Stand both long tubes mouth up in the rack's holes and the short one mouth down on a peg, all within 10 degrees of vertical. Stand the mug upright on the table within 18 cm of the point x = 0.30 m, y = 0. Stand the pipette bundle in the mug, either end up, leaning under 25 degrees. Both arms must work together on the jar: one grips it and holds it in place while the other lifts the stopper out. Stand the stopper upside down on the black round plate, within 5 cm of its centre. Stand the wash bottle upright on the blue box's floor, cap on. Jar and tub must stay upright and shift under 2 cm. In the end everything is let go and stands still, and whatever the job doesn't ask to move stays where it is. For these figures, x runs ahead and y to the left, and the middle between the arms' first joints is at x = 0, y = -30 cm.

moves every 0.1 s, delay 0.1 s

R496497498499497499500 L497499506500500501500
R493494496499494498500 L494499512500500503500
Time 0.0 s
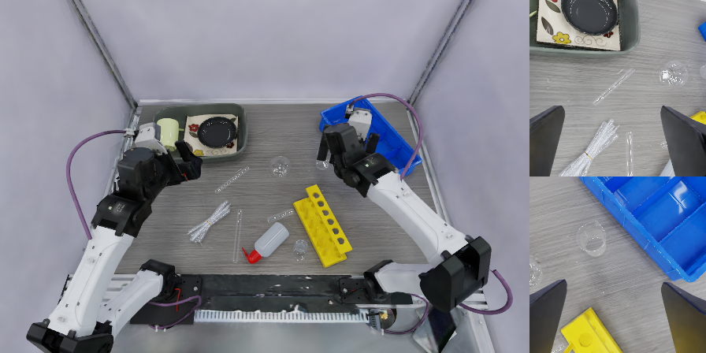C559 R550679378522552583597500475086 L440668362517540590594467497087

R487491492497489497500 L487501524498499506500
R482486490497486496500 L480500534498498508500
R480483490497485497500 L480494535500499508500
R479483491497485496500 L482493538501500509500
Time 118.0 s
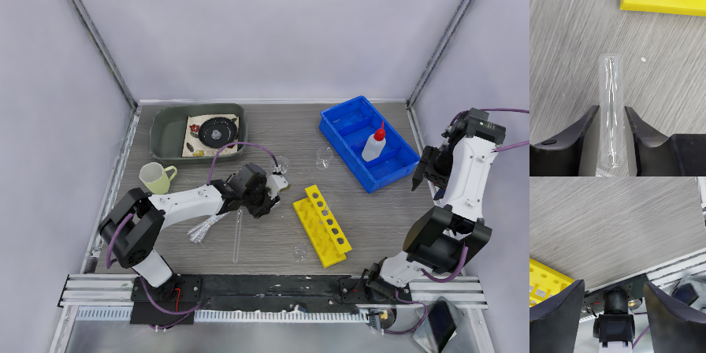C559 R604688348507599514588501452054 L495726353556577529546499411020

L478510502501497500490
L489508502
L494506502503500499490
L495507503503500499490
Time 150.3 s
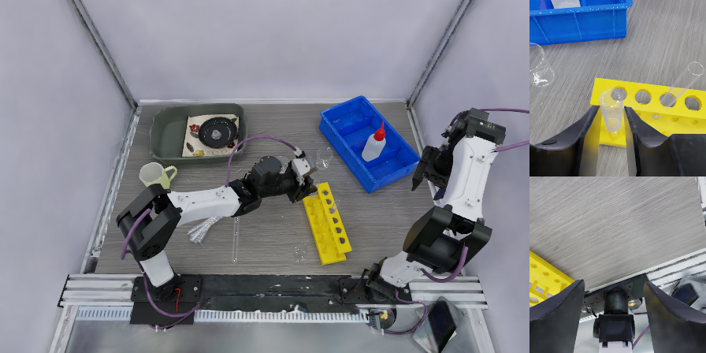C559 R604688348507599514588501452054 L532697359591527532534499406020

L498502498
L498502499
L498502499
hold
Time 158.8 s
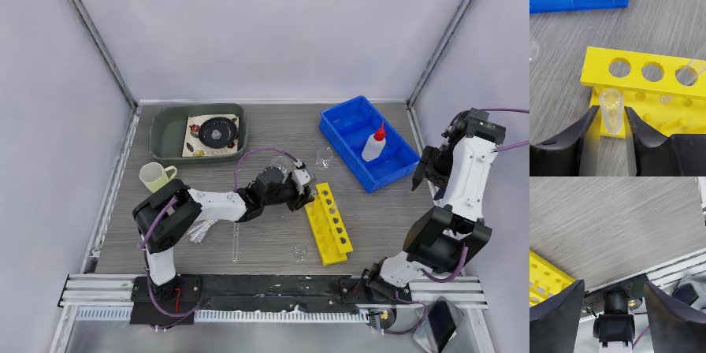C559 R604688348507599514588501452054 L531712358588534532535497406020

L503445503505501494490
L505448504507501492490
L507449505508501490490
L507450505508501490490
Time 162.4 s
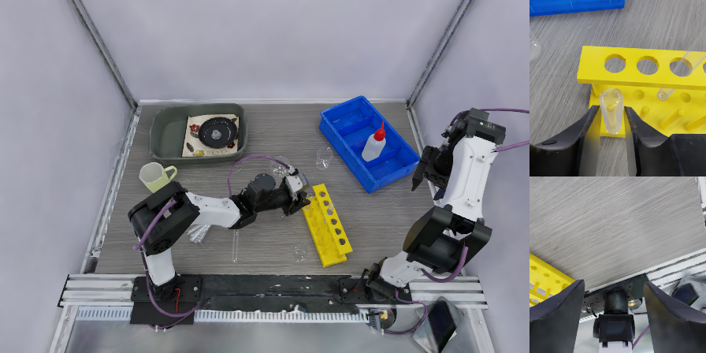C559 R604688348507599514588501452054 L528713356591527532534501406020

L486504491
L489507493497500502490
L490510494496500503490
L490513494496500504490
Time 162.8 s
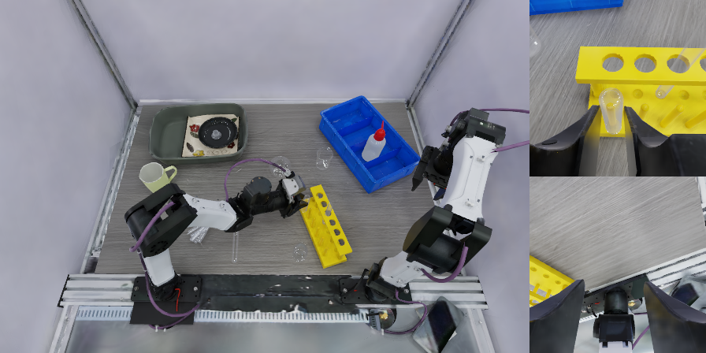C559 R604688348507599514588501452054 L526713354591526533534501406020

L490515493496500504490
L491511494496500503490
L491508495496500503490
L492508495496500503490
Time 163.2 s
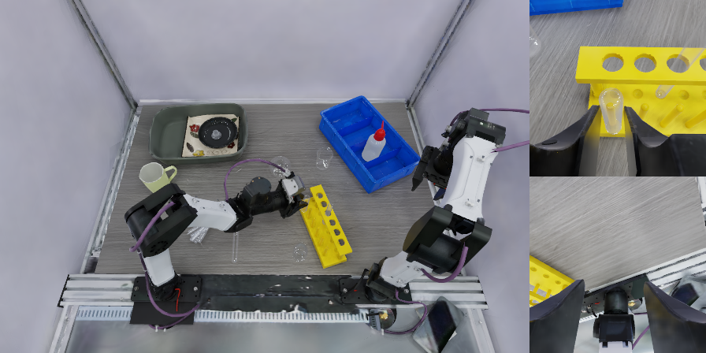C559 R604688348507599514588501452054 L526713354591525533534501406020

L492508495496500503490
L492508495496500503490
L492508495496500503490
L492508495496500503490
L492508495496500503490
L492508495496500503490
L494508497497499503490
L496508498497499503490
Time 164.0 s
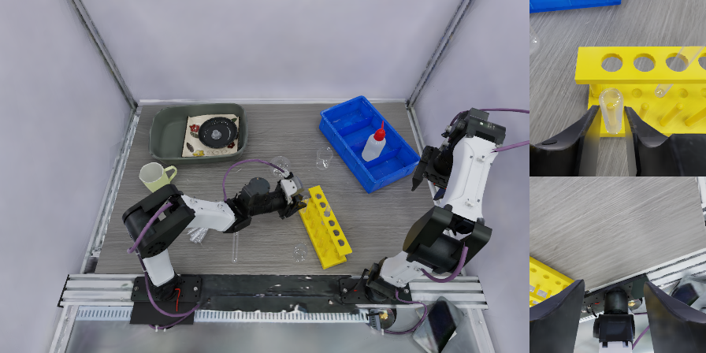C559 R604688348507599514588501452054 L525713353591526532533501406020

L497508499497499503490
L498508499498499502490
L498508499498499502490
L498507499498499502490
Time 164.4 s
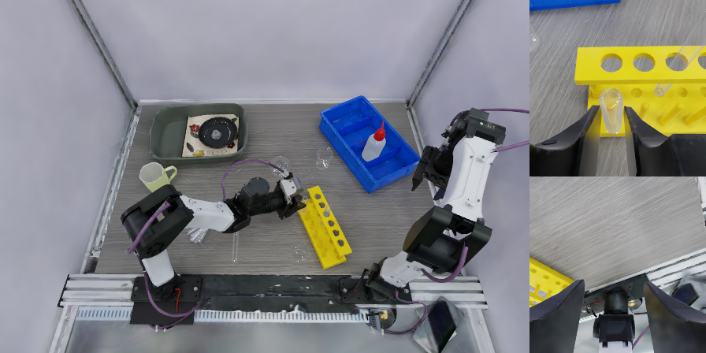C559 R604688348507599514588501452054 L525713353591526532533500406020

L498507499498499502490
L498507499498499502490
L498507499
L498507499
L498507499
L499507498
L499506498
L499506498
L499506499
L499505499
L499505499
L499504499
L499504499
L499504499
L499504499
L499504499
L499504499
L499504499
L499504499
L499504499499500501519
L499504499499500501519
L499504499499500501517
L508481506505500494500
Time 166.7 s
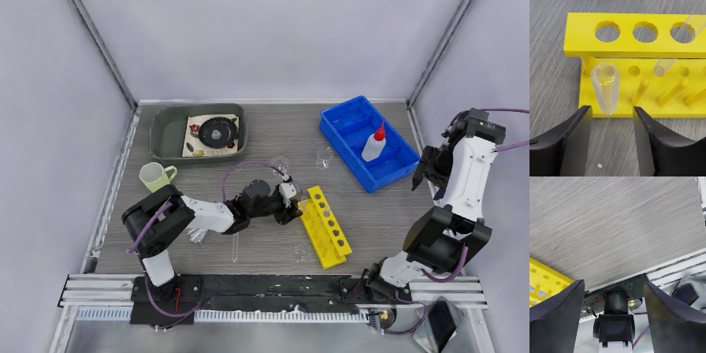C559 R604688348507599514588501452054 L521722350587539530534496406037

L517458513511500487500
L519454515512500485500
L519454514512500485500
L513449512512501485500
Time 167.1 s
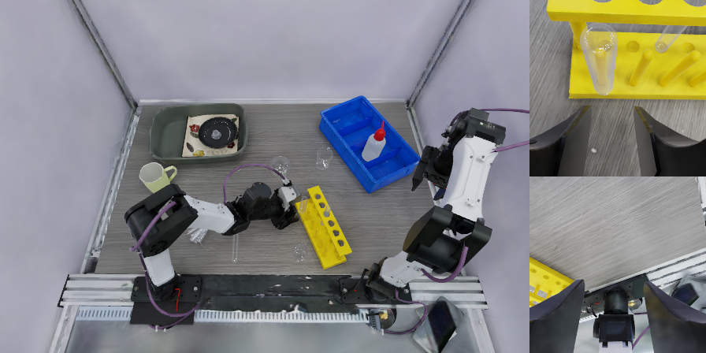C559 R604688348507599514588501452054 L520726350586542529534495406038

L506448508511501486500
L490450502509500489522
L476455499507499493522
L474473497504499497516
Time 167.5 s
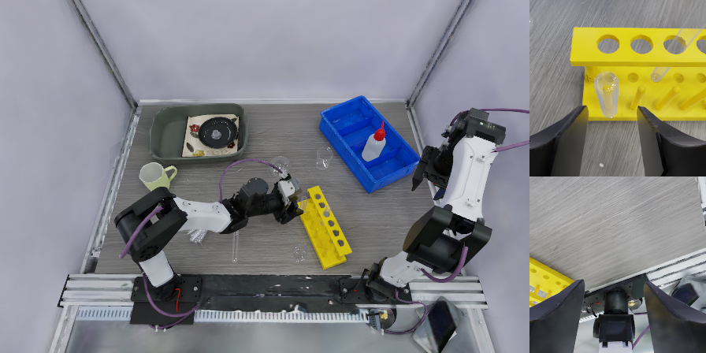C559 R604688348507599514588501452054 L521712351590531532534498406051

L467496495497498506500
L464514494492498513500
L457526494487496520500
L454525495486495523500
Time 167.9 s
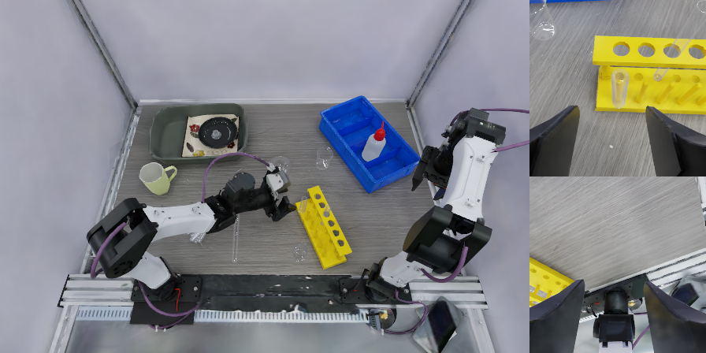C559 R604688348507599514588501452054 L513705352588532535538498408059

L455523495485495524500
L457519498485494524500
L457518500486494525500
L455519499485493525500
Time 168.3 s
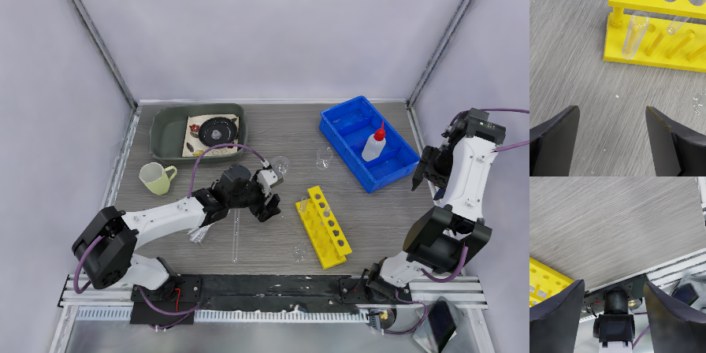C559 R604688348507599514588501452054 L501709351577554534544493411059

L454519498485494525500
L453519498485494525500
L453520498485494526500
L453523497484494526500
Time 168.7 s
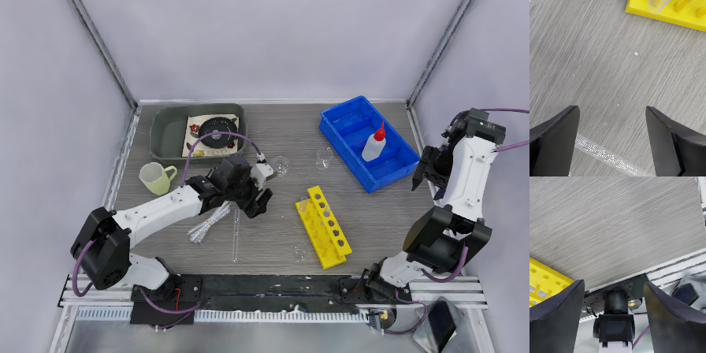C559 R604688348507599514588501452054 L489710352561573531553492416059

L453526496483494527500
L451527495482494527500
L451526495481494527500
L451526494481494527500
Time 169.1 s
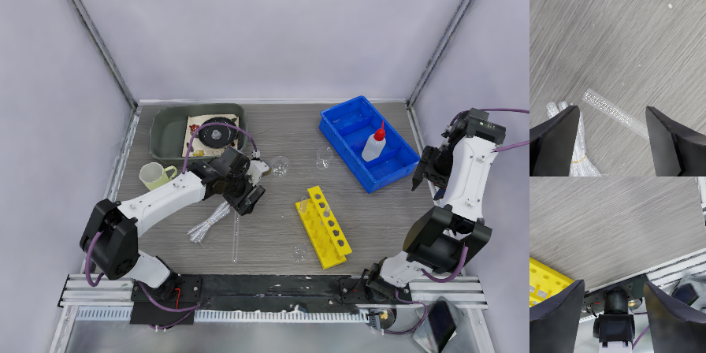C559 R604688348507599514588501452054 L478715352540589523562493422059

L452525493481495527500
L456523491482496525500
L463518491485497520500
L467515492487498517500
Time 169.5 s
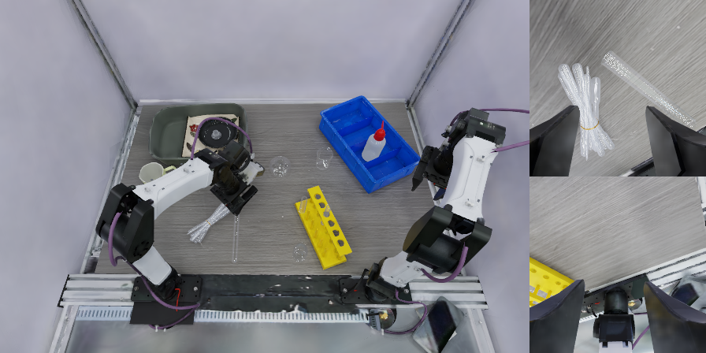C559 R604688348507599514588501452054 L466720352518598510569495427059

L472512494489498514500
L475511496490499513500
L478511496491499512500
L480511496492500511500
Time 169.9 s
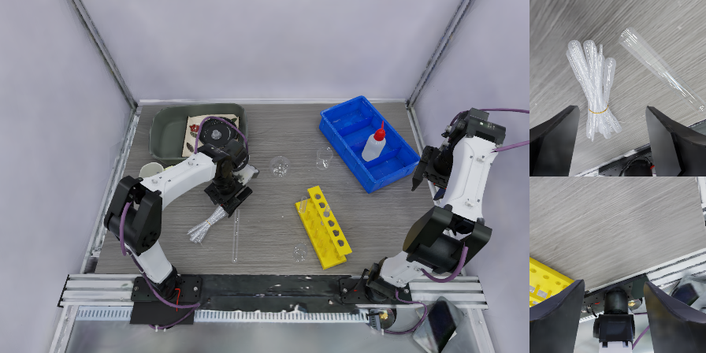C559 R604688348507599514588501452054 L460722351506600503572497430059

L482510496492500509500
L483510497493500509500
L483510497492499508500
L485509497493500508500
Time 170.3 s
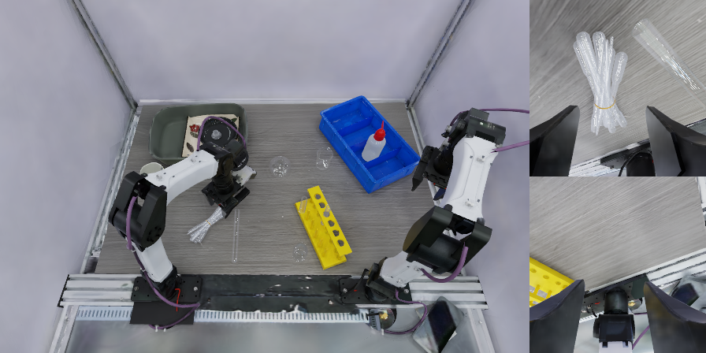C559 R604688348507599514588501452054 L457723351500600499573499432059

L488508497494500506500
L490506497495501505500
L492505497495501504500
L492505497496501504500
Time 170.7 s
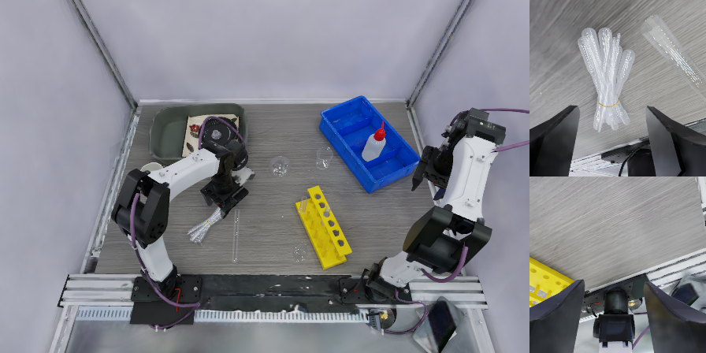C559 R604688348507599514588501452054 L455724351497600497574500432059

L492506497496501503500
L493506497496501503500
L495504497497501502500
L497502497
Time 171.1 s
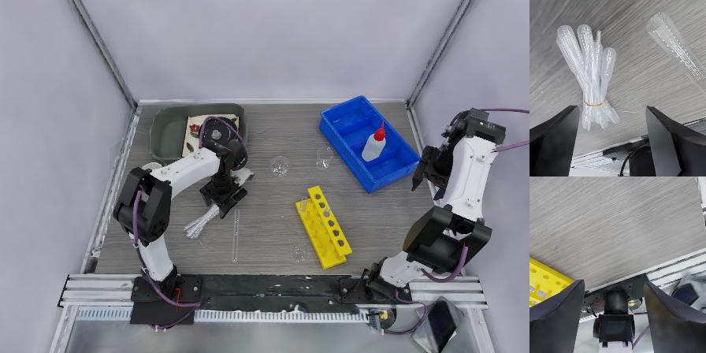C559 R604688348507599514588501452054 L454725351495600494574500432059

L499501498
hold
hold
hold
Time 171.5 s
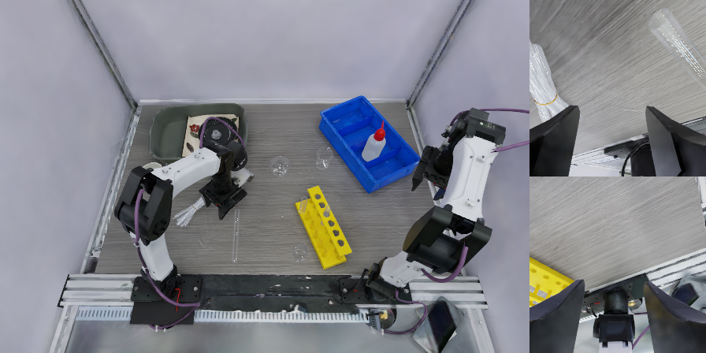C559 R604688348507599514588501452054 L454725351494600493573500432059

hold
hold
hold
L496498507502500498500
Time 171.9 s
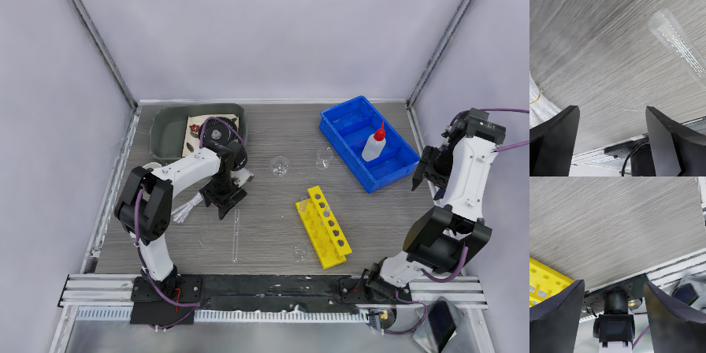C559 R604688348507599514588501452054 L454725351494600493573500432059

L492496514505500496500
L483493524509498493500
L478490533512497491500
L478488534514498490500
L479491530513499491500
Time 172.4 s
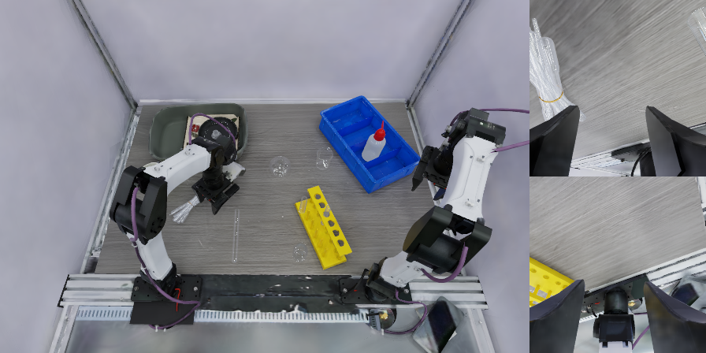C559 R604688348507599514588501452054 L447725356497600497576500435059

L483495524510500492500
L486499518507500493500
L490500516506500494500
L493500513506500494500
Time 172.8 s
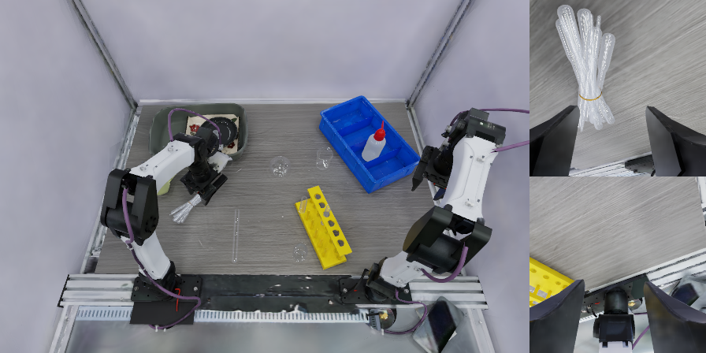C559 R604688348507599514588501452054 L439724363501600504578502437059

L496500511505500495500
L497500509505500495500
L497500508504500495500
L497501507504500495500
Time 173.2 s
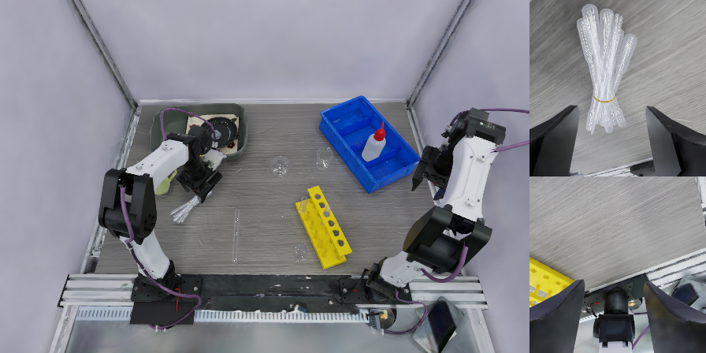C559 R604688348507599514588501452054 L436724365503600506579501438059

L497501507503499496500
L498502507503499496500
L501501506503500496500
L503501506503500496500
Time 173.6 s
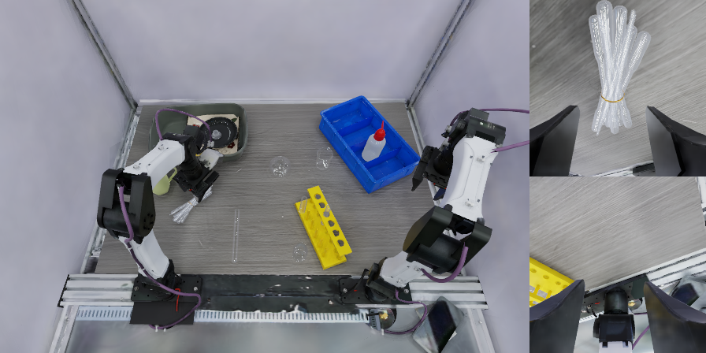C559 R604688348507599514588501452054 L433725366504600506580501440059

L504501504503501496500
L504501504503500497500
L504501504503500497500
L504500504503500497500
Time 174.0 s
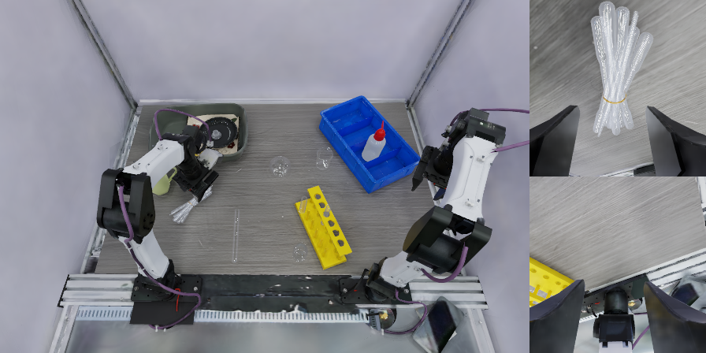C559 R604688348507599514588501452054 L433725366504600506580501439059

L504499504502500497500
L503498503
L502498502
L501498501
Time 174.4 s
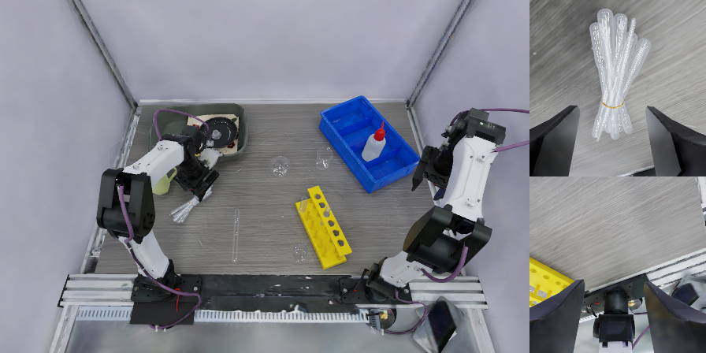C559 R604688348507599514588501452054 L434726367506600507580499439059

L500498501
L500498500
L500498500
L500498500
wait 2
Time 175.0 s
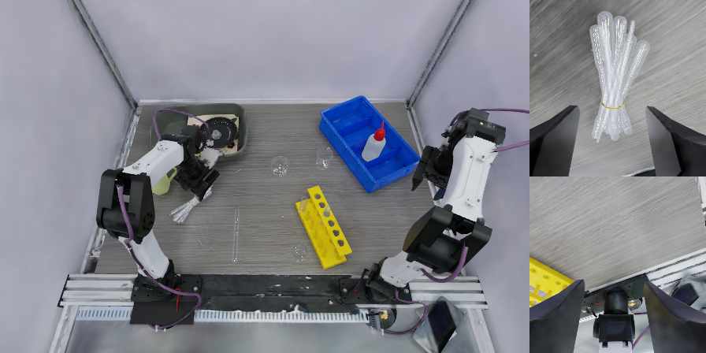C559 R604688348507599514588501452054 L434725367507599508580499439059

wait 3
L501505502501502500500
L502511505502503500500
L503522506502504500500
L505532505502505500500
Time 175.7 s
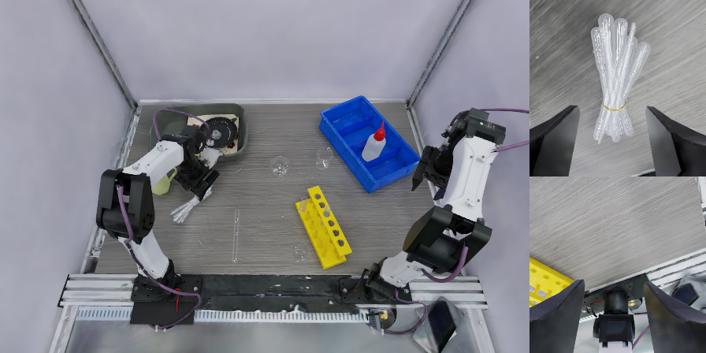C559 R604688348507599514588501452054 L434726368507599509579500439059

L505536504501505500500
L505537502499504500500
L504531502498503500500
L504525501
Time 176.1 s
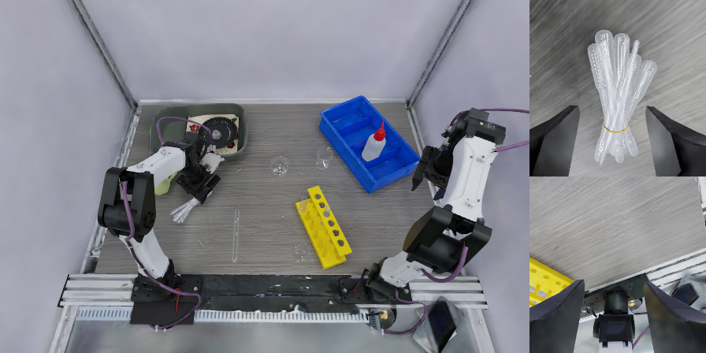C559 R604688348507599514588501452054 L434733368508599511577501437059

L504518501
L504514499
L504513498
L503513497497501500500
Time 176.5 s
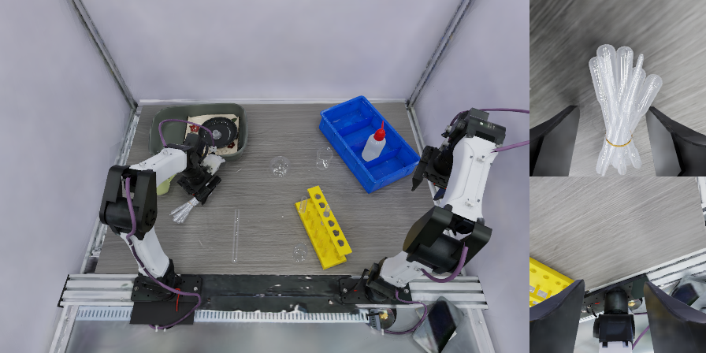C559 R604688348507599514588501452054 L435735369508599512577502436059

L503513496497501501460
L503513496496501501460
L503512496497501501460
L503510496497501500468
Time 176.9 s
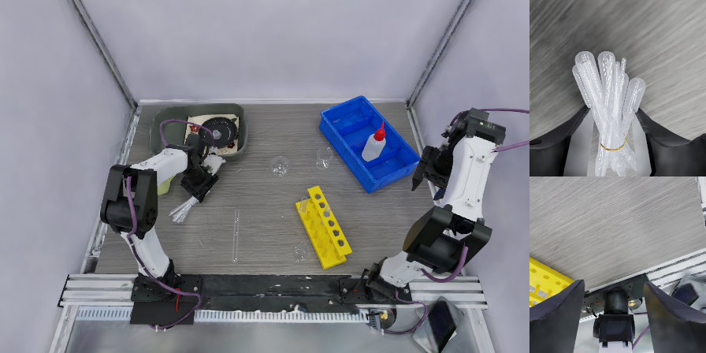C559 R604688348507599514588501452054 L435736369508599512577502436033

L502509496497501500468
L503509496497501500468
L503509496497501500490
L503509496497501500490
L502504494496500500490
L502499493495500500490
L502488493495500500490
L502476493496500500490
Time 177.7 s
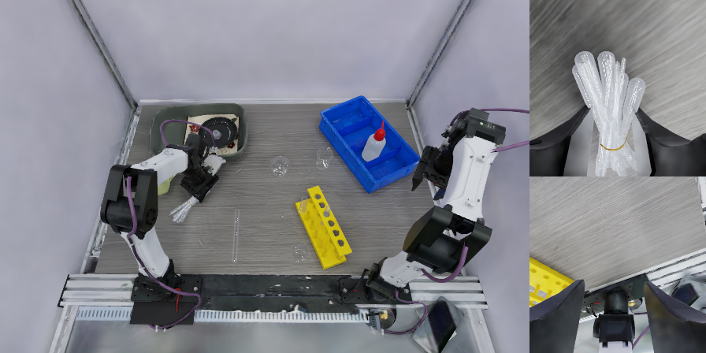C559 R604688348507599514588501452054 L435736369507599512576502436033

L503472496497500499490
L502469501
L502474504
L501478503
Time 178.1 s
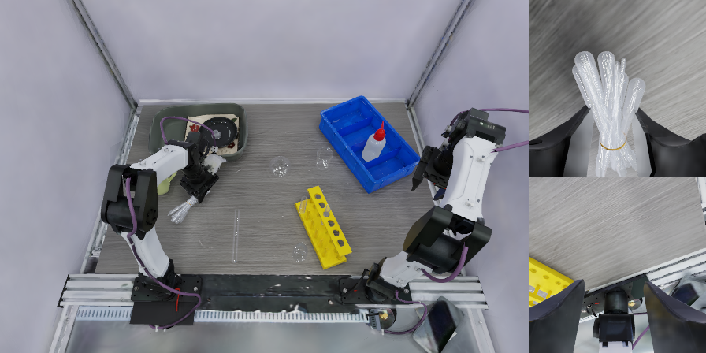C559 R604688348507599514588501452054 L435733367507600507576499435033

L501482503
L501483504503500500490
L501483505504500500490
L501483506504500499490
